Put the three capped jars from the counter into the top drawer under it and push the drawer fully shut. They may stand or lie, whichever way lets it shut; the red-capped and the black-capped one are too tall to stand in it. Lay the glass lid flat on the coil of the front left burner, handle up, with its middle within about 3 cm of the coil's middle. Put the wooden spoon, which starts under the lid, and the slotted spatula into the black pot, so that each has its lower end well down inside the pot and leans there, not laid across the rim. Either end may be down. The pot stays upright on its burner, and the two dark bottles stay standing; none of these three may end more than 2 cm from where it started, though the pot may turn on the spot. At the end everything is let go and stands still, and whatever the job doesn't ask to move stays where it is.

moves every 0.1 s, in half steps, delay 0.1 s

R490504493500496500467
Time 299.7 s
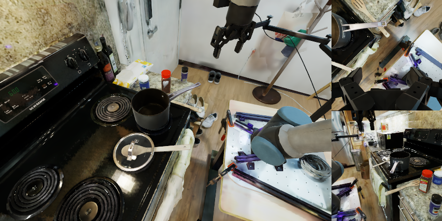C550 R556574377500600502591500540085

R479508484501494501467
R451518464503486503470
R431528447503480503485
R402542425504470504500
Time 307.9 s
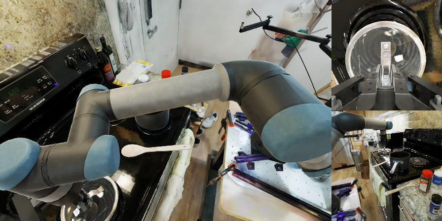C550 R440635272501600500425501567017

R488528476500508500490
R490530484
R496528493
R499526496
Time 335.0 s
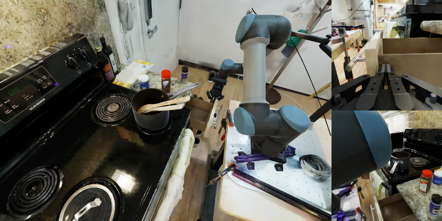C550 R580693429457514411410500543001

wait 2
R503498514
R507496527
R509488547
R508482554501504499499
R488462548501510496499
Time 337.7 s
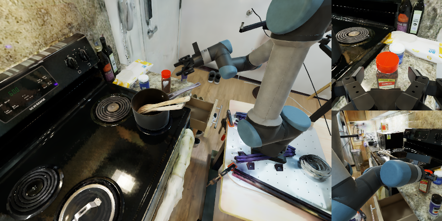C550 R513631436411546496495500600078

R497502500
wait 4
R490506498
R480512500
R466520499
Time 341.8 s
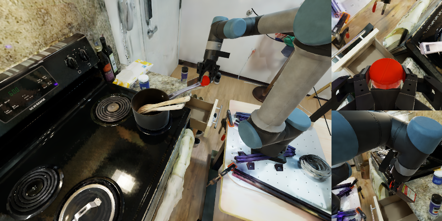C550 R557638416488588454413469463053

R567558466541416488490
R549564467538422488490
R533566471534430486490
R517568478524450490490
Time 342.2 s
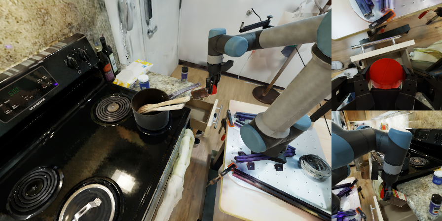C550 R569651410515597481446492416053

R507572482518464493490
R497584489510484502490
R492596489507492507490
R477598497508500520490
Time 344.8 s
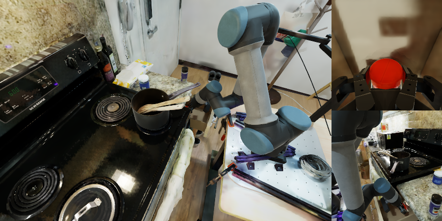C550 R535700419458589518460500408056

R499498501500500500506
R506486497
R511474495
R527446490
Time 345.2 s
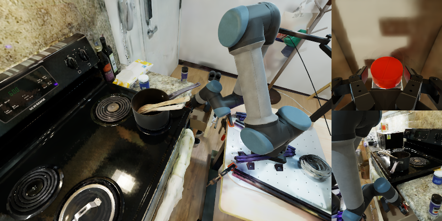C550 R536699418458589518460500408065

R534430489499500499500
R543424495490502493500
R544436502482504487500
R546434519469510477500
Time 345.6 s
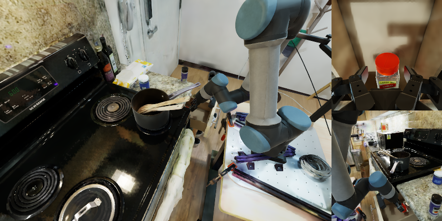C550 R542688417461591515459497409065

R532452519478508483500
R532440530469512477500
R522430543459516473500
R516424546462518473500
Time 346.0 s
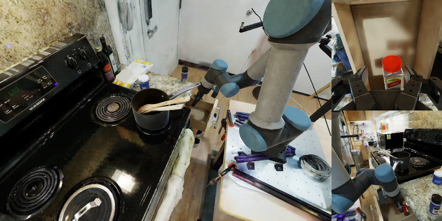C550 R548679420474596499453486413065

R505414554458520471500
R504444533472514480500
R491412562457520470500
R481406572448522464500
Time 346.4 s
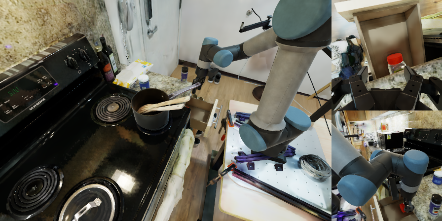C550 R549665429489597477440475424065

R463374606434532452500
R459384604433532451500
R453404607433538451500
R453422607431540452500
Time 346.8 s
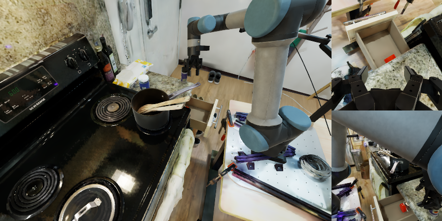C550 R543644446506581442420469448065

R458462600434550458500
R463492594435554462500
R478538577440562467500
R489562566441564468500
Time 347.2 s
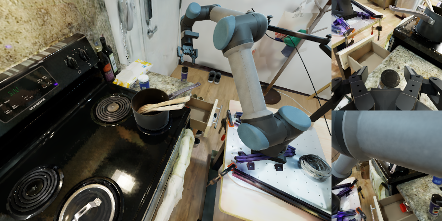C550 R535638466498545411402481493065

R506576541452558474500
R515574527461550480500
R518554510476532487500
R514540506483522491500
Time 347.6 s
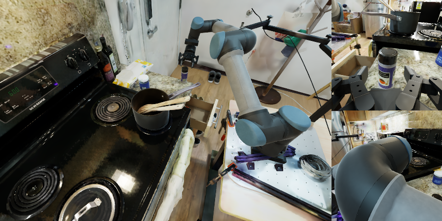C550 R536650471475525407403496525065

R508518500493510496500
R504512499496506499500
R503504500
hold
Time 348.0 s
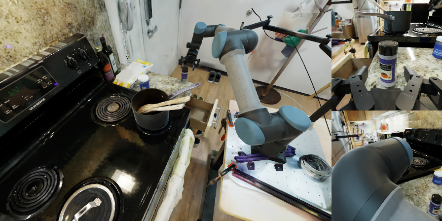C550 R537653471469521407405500532065

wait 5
R493504487
R489508474
R481510457
R477508450
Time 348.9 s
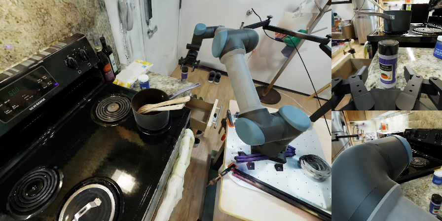C550 R536655469468520407405500532065

R475506452
R479504459
R488498476503498500460
R493494490503498500460
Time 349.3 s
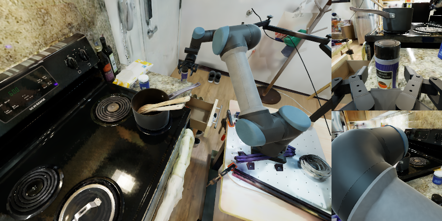C550 R533657461468520407405500532064

R497492500501500501460
R499492501500500500460
R497492500500500500460
R499494501501498499460
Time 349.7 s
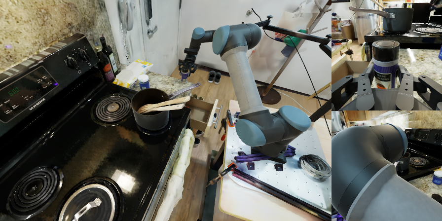C550 R532657460468520407405500532042

R500496500501500501460
hold
hold
hold
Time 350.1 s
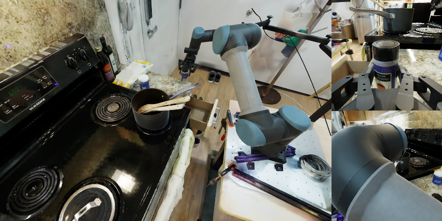C550 R532656460469521407405500532042

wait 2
R500486500
R499472499
R500460486504490501490
R502460473507482504490
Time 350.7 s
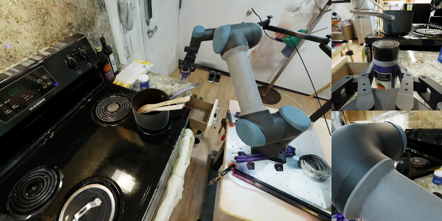C550 R532654460469521407405500532042

R509464446518466513490
R517470428527458519490
R538480399542450532490
R557488386550450538490
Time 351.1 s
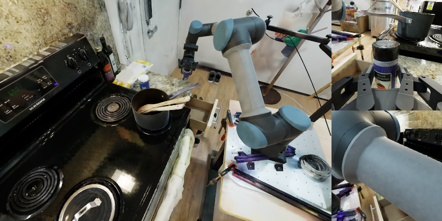C550 R534648450486531406401489511042

R577510381554454547490
R586528391554460550490
R585556395556466555490
R581568399559468555490
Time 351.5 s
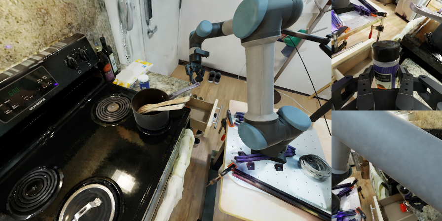C550 R548650429498559419410463476042

R552582407563466556490
R531588417566466556490
R500602434566466556490
R484612443564468555490
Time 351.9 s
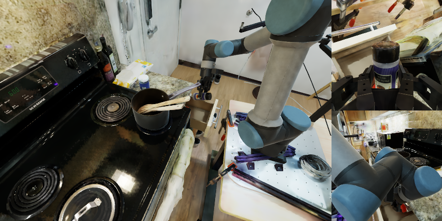C550 R557665413487584447435452441042

R478620460553472543490
R485620467542478535490
R495604480525486520490
R500588483515490513490
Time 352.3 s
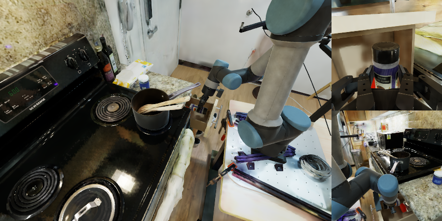C550 R554686406470591472458461418042

R502564490507496504490
R502554490
R500540492501500501490
R499536490
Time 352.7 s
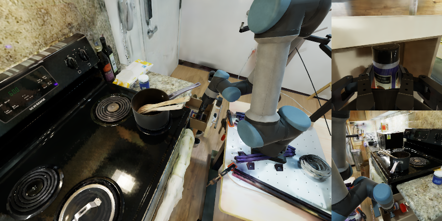C550 R554697404467592476462465414042

R499522493
R500512494
R500504494
R499504496
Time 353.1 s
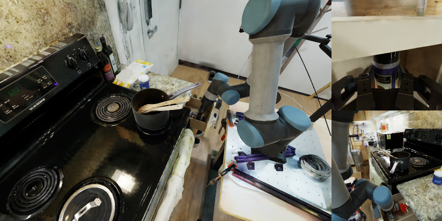C550 R554701404467592477462465414042

R500504497
R500504497
hold
hold
hold
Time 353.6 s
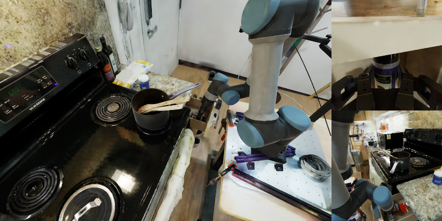C550 R554701403467591476463464414042

hold
R500500500500500500514
R500500500500500500512
R500498500500500500512
R500498500500500500506
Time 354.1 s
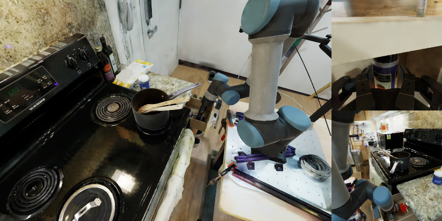C550 R554701403467591476463464414051

R506486503
R508474506
R520446514
R525428520
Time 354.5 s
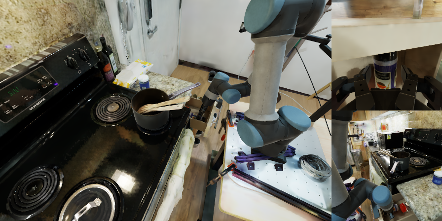C550 R555698404467591476463464415054

R521418527
R509422530503498497500
R485418542504494496500
R467412552507492493500
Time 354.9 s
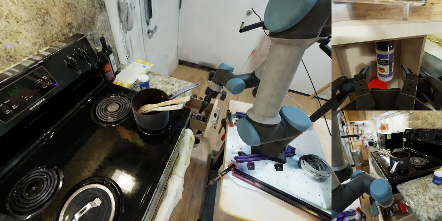C550 R557685408468592476463464414054

R440398567509488492500
R427388574509486489500
R404390576510484487531
R393402571511484489531
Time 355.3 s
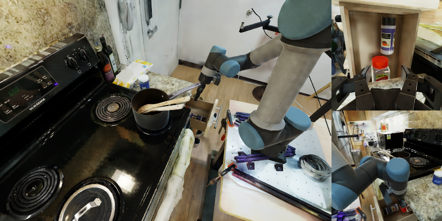C550 R546667420474594478468470410055

R372426560514480489529
R362442553514478489516
R348460544514478489500
R347468540514480489500
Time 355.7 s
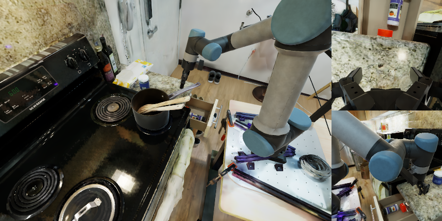C550 R523654431483597483478480405085

R344472537514480489500
R347472537516478488500
R347468537516478488500
R348468539516478488500
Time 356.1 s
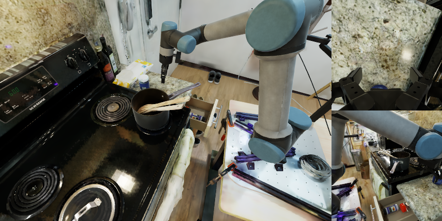C550 R495648438492599491490490401085

R367470535513482490500
R384476529510484490500
R422484520507490493500
R446490513506492494500
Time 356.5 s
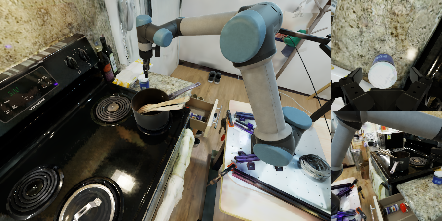C550 R471643443498600498500498400085

R480498505
R491500503
hold
hold
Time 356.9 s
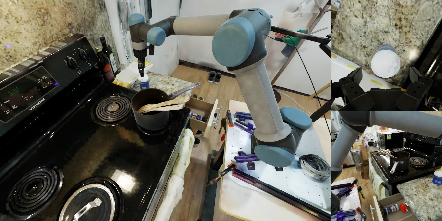C550 R466642445500600500503500400085

hold
R501510501
R500520500
R499536501
R497544500
R497552500
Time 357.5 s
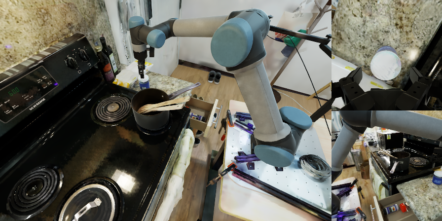C550 R466646445500600500503500400085

R497552500
R499544501
R500536500
R500520500500500500460
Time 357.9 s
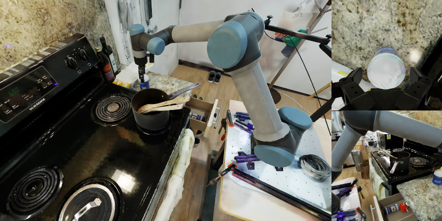C550 R466654445500600500503500400085

R501510499500500500460
R500502500500500500460
R500502500500500500460
R500502500500500500460
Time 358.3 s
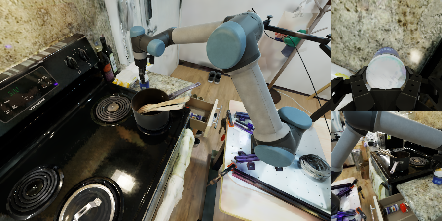C550 R466656445500600500503500400063

R501502499500500500460
R501502499500500500460
hold
hold
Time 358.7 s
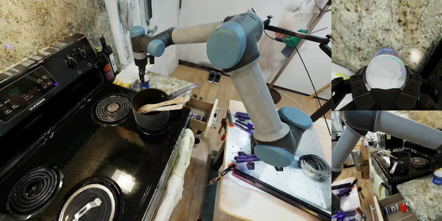C550 R466656445500600500503500400063

hold
R501488499
R501474499
R517464495499498499490
R531458492499496501490
R568466484497488500490
R595474480497482503490
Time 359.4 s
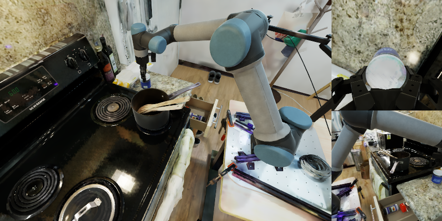C550 R470652444501600499505499400063

R625482474496476501490
R638484472494476503490
R646484470493474501490
R649482470493474501490
